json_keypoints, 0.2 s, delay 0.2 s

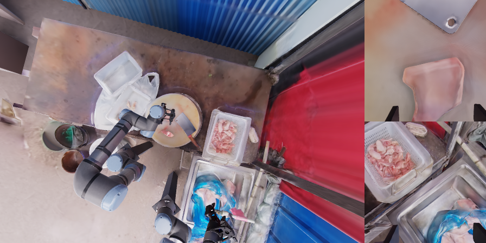R 376 -319 455, 46 1 -89, 0 -100 -1, 87. L 458 326 151, 3 3 -100, -78 -63 -4, 88. Camera 507 152 1364, 2 3 -100, 78 -63 -1
{"right": {"points": [321.7, -319.2, 561.6, 376.6, -264.9, 455.2, 376.2, -372.2, 454.4]}, "left": {"points": [454.2, 322.6, 270.6, 416.0, 292.4, 148.4, 499.7, 359.9, 153.0]}}

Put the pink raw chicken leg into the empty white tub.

{"left": {"points": [452.1, 323.3, 229.8, 413.4, 292.6, 108.0, 497.2, 360.0, 111.9]}}
